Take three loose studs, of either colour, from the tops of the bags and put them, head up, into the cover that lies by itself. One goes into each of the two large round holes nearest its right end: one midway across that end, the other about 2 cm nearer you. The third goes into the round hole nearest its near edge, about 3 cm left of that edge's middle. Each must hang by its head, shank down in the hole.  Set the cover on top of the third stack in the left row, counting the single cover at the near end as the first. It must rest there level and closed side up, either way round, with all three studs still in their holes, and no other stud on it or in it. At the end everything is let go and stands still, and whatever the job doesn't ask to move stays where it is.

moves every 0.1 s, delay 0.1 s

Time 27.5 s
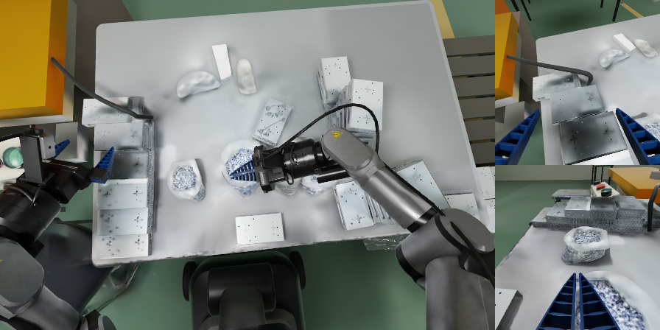C579 R490664271409538484483500599004e584605232 L407636289512559580599502484101e417627183

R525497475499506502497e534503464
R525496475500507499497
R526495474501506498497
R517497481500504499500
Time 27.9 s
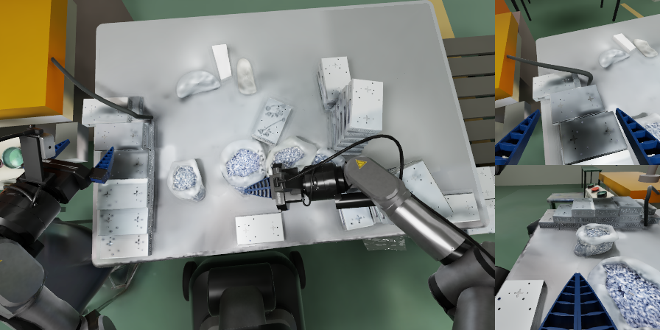C579 R499662261408538493492499600000e598604219 L407636289512559580599502484101e417627183

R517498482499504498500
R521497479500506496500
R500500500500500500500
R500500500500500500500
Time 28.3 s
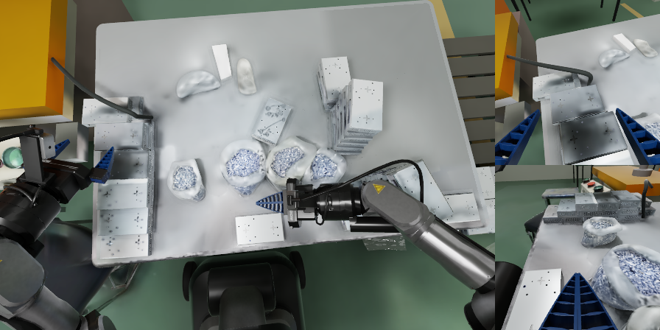C579 R505663255408540496496501600000e605600212 L407636289512559580599502484101e417627183

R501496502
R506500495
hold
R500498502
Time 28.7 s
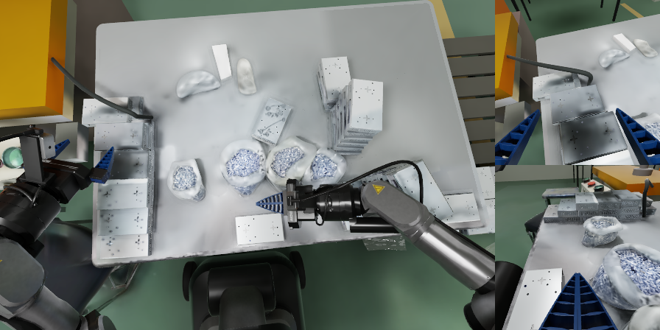C579 R505662255409540498498500600000e605599213 L407636289512559580599502484101e417627183

R500498502
R500496502501498496514
R499493501501495493514
R497492501502492489511
R496495501502490486500
R494497502504489485500
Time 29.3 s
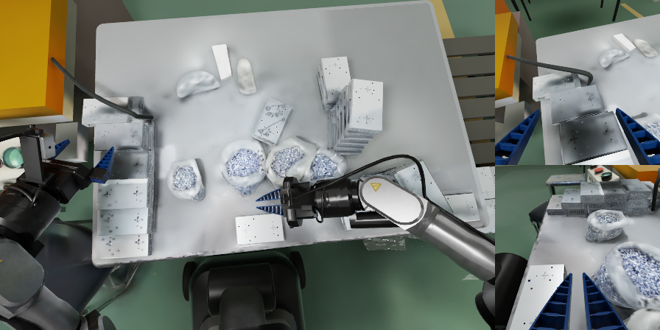C579 R505661255417554490489501599014e605593221 L407636289512559580599502484101e417627183

R493501502504489484500
R491504501505489484500
R489506502506489484500
R488507501506489485500
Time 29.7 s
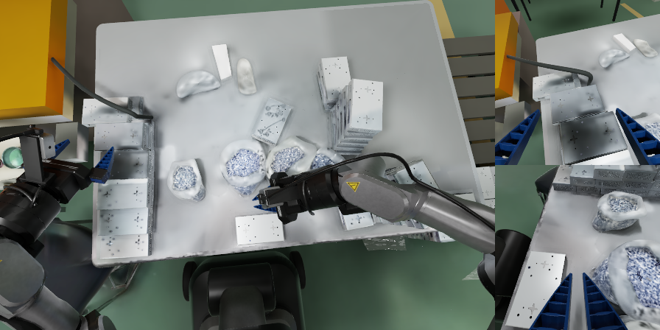C579 R503664255434574483475501597014e599587233 L407636289512559580599502484101e417627183

R488507502506489485500e471500527
R488508501506489485500e468502525
R487508502506490485500
R487508503507490485500
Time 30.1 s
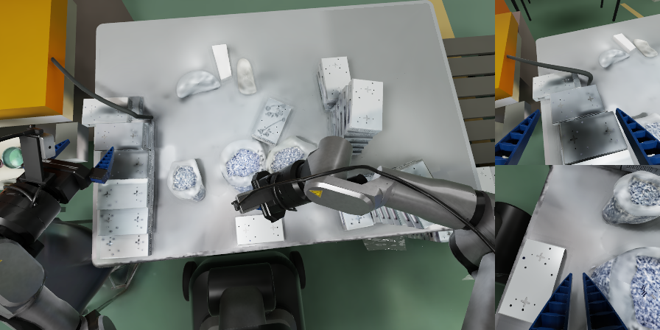C579 R499668256456588481462501592014e587586244 L407636289512559580599502484101e417627183

R487507503508490485500
R487507503509490485500
R486507503509490485500
R487507503509490486500
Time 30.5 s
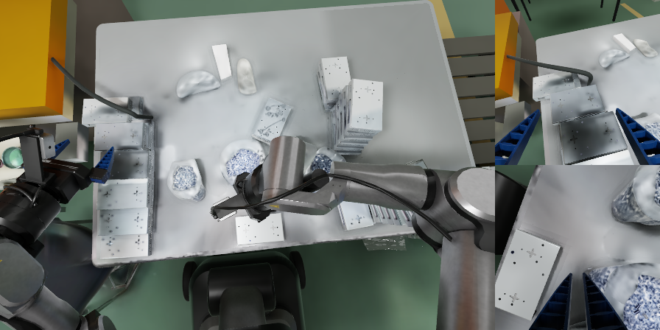C579 R494672257479597487450500586014e570586252 L407636289512559580599502484101e417627183

R489507503510491486500
R491508503510492486500
R492507503510491486500
R496504502507495491500
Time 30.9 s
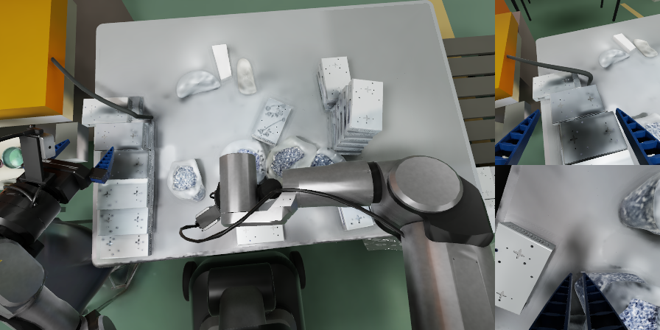C579 R491675258500600500439500579014e553584255 L407636289512559580599502484101e417627183

R497504502507496493500e472486503
R500506504508495491500e468484502
R498504505508494491500
R499504505508496491500
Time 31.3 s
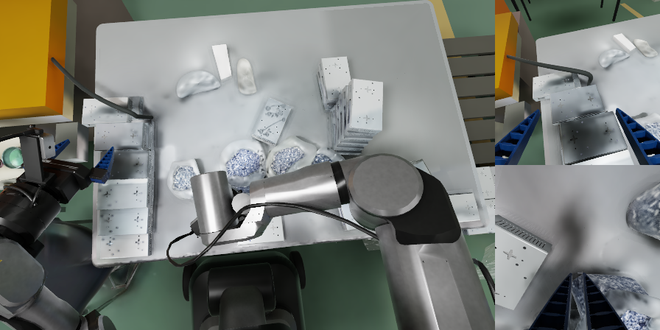C579 R490677259511599510435500576014e541581256 L407636289512559580599502484101e417627183

R500505504508496491500
R500503501505497494500e476489497
R500502502504498496500e480487498
R501500507506497495500
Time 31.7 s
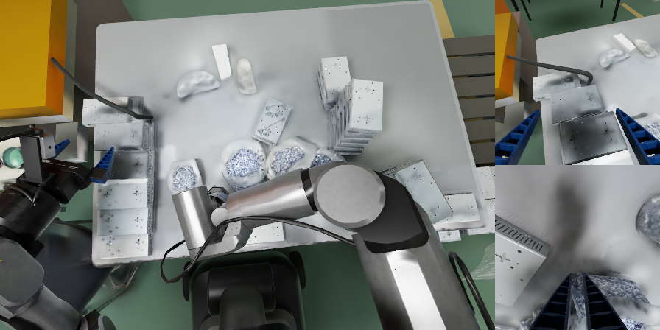C579 R491679259520596518432500573014e533580254 L407636289512559580599502484101e417627183

R500501503504498497500
hold
hold
hold
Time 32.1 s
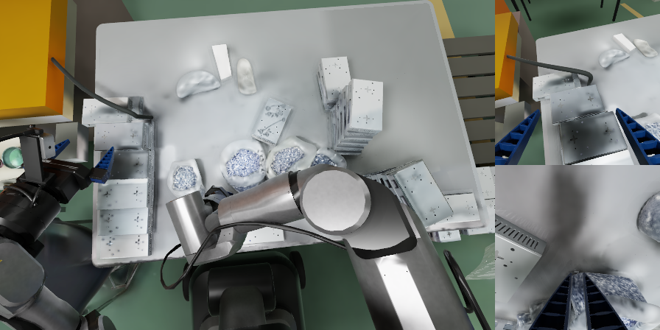C579 R491679260522595521430500572014e530579253 L407636289512559580599502484101e417627183

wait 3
R502502501
R503504502500501500500
R503505501
R503506502500502500500
R503506502
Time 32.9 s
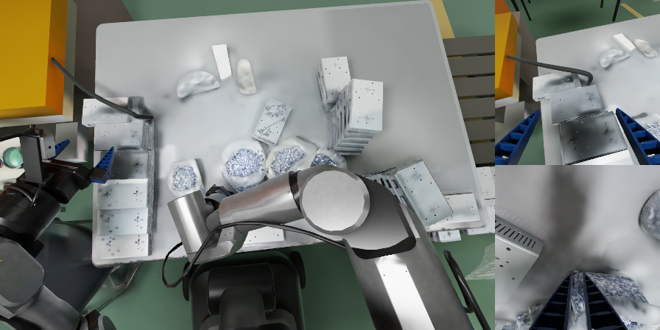C579 R491681261522595522431499573014e530580253 L407636289512559580599502484101e417627183

R503505501
R502506500499501500500
R503507501
R502505500
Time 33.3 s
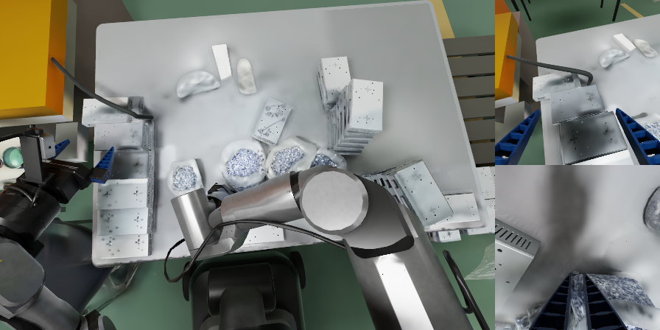C579 R492683262523595521432500574014e530581253 L407636289512559580599502484101e417627183

R501504499
R501504500
R501504499
R500503499
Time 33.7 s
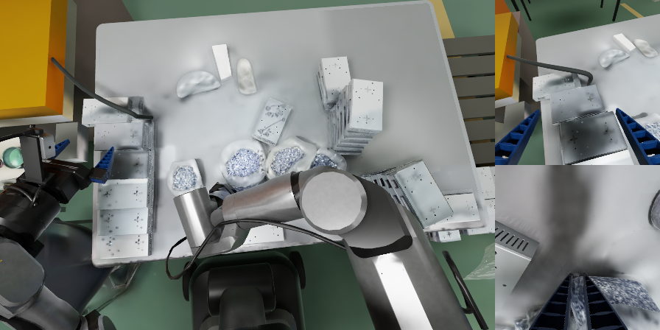C579 R493684262523595521433500574014e530581253 L407636289512559580599502484101e417627183

R500502499
hold
R501502499
R501502500
R501502500
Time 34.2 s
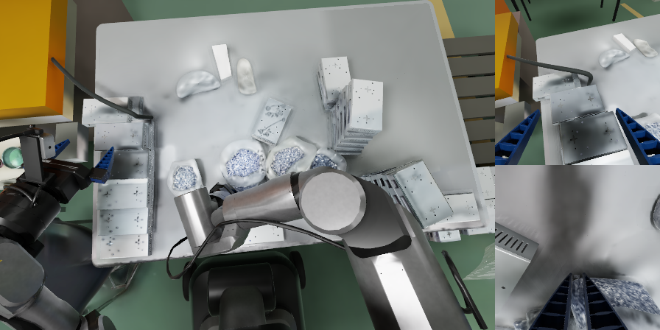C579 R493684262522595521432500574014e530582253 L407636289512559580599502484101e417627183

R501502501
R501502501
hold
R501501500
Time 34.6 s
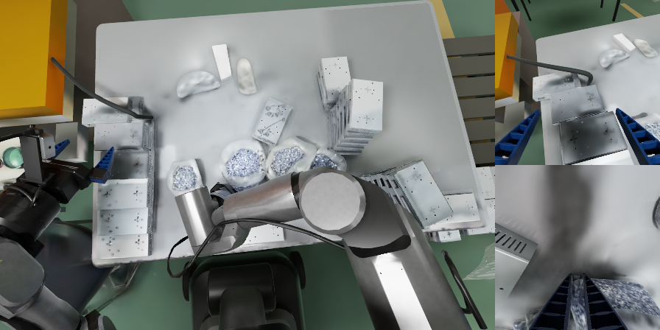C579 R493685262523595521432500574014e530582253 L407636289512559580599502484101e417627183

R501502500
R501502500
R501502501
R500500500
hold
R500499500
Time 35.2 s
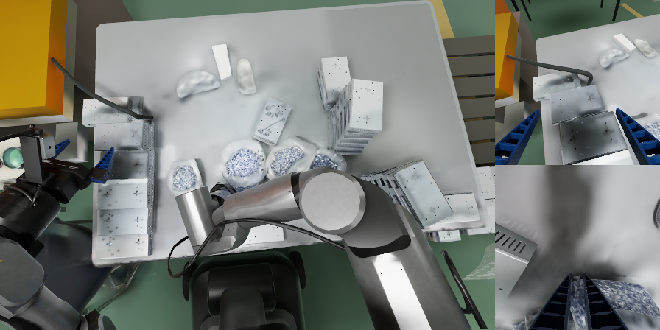C579 R493685262522595521432500574014e530582253 L407636289512559580599502484101e417627183

R500498500
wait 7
R500501499
R500502499
R500502499
R500502499
R500502499500500500486
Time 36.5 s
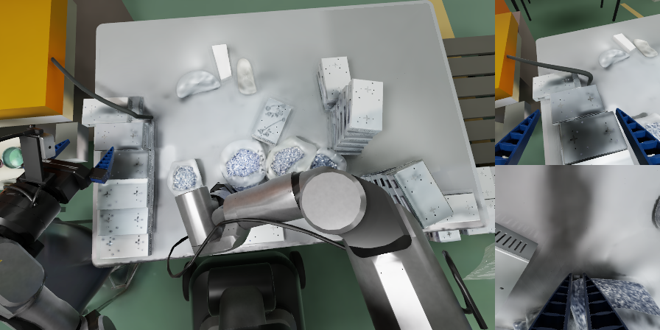C579 R493685262522595521432500574014e530582253 L407636289512559580599502484101e417627183

R500502499500500500486
R500501499500499500494
R500501499500499500494
R500501499500500500494
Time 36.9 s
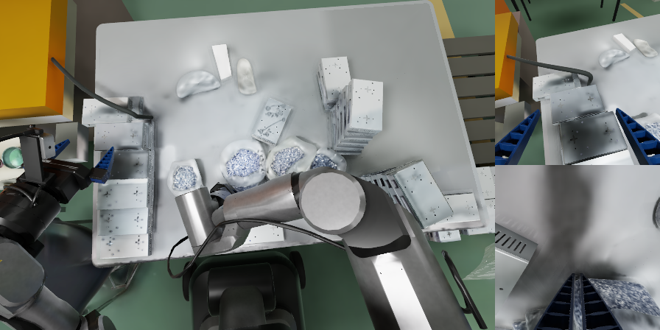C579 R493685262522595521432500574007e530582253 L407636289512559580599502484101e417627183

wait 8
R498498497500495500494
R496494494500491500494
R494493493500486500494
R493493495500483500494
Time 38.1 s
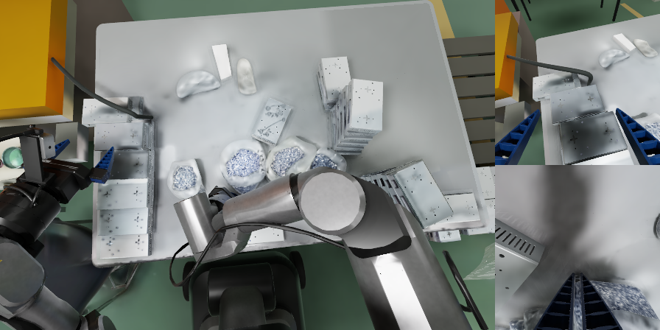C579 R492684260520595524424500565007e530581253 L407636289512559580599502484101e417627183

R494495494500482500494
R494496494500482500494e505500501
R495497493500482500494e506503501
R495499491500483500494
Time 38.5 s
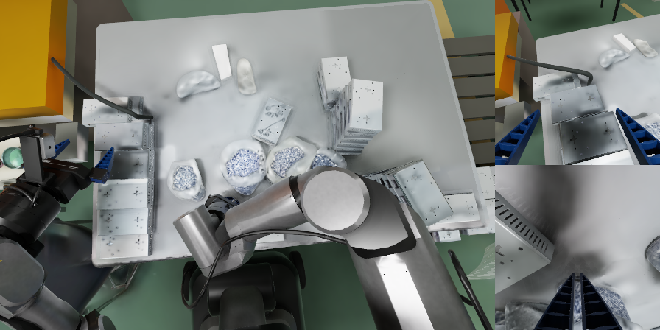C579 R489682258513595528410500543007e531579254 L407636289512559580599502484101e417627183

R495500492500483500494
R494500494500483500494
R495501495500484500494
R497503496500486500494e509509500
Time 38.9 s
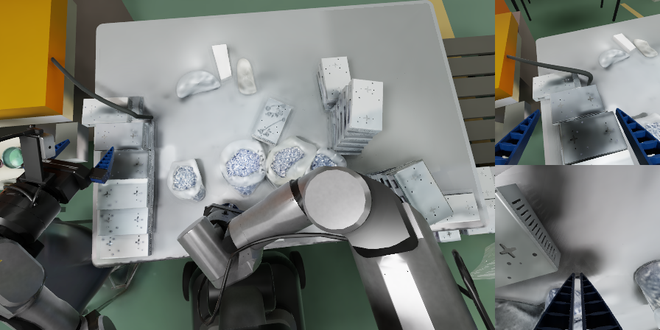C579 R486683254506595530402500520007e532580254 L407636289512559580599502484101e417627183

R499504497500490500494e511514499
R500507496499494500494
R499505498500497500494
R500503500
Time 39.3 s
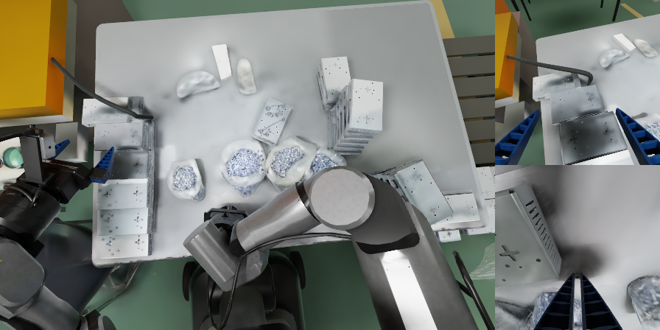C579 R486685254502595531400500509007e534583254 L407636289512559580599502484101e417627183

R500501500500500500514e504507499
R500500500500500500509e505506499
R500500500500501500506
hold
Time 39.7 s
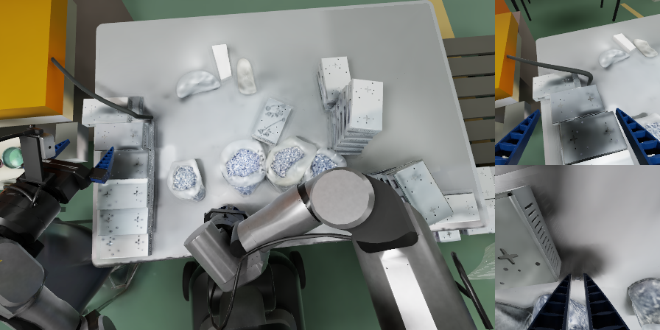C579 R486685253503595531400500509016e535584253 L407636289512559580599502484101e417627183

hold
hold
R500496501499506500500
R500492501499513500500
R498492501499517501500
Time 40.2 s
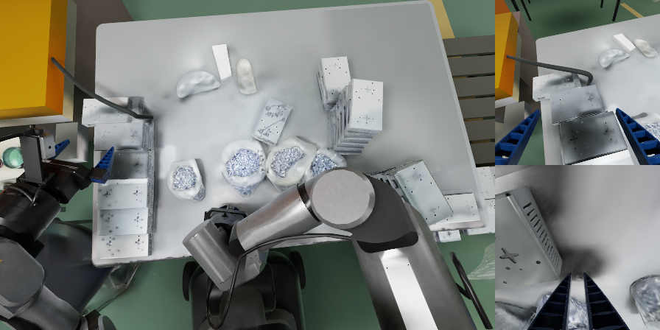C579 R486683254506595530402500518016e535585253 L407636289512559580599502484101e417627183

R498495499498518501500
R499496499498518501500
R498497500499518501500
R498497500498518501495e490494499
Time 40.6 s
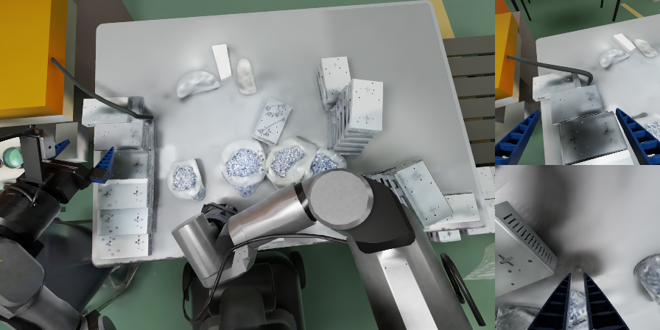C579 R486682254512596526410499544016e533585253 L407636289512559580599502484101e417627183

R498498499498518501495e489490500
R498496504500517501500
R499497502499518501500
R499497501499518501500
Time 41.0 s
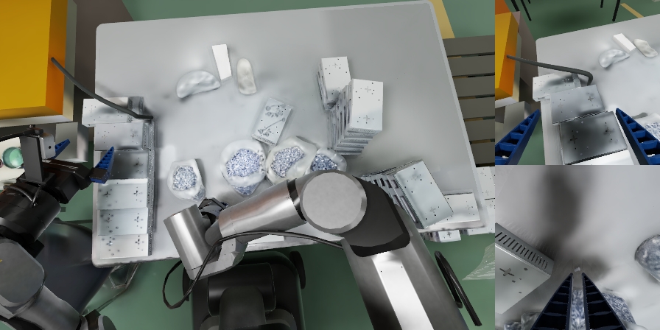C579 R486681254516597519425499566012e530583252 L407636289512559580599502484101e417627183

R498499500499518501500e493492500
R498499499498518502500e492490501
R499497504500517501500
R500498503499518501500
